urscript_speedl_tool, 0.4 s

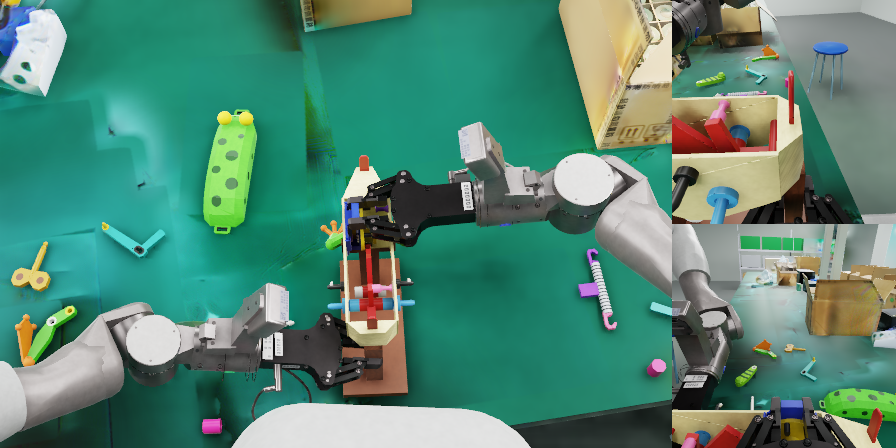R -22 815 459, -100 9 -3, -3 -2 100, 20. L -10 915 318, 97 26 2, 2 0 -100, 17. Camera 1010, -5 88 48, 100 6 0

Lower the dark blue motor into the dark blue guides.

speedl(in_tool([0.002, 0.000, 0.001, 0.00, 0.01, -0.01]), a=5) # right
rq_move(129) # right
speedl(in_tool([0.000, 0.000, 0.000, 0.00, 0.00, 0.00]), a=5) # left
rq_move(239) # left
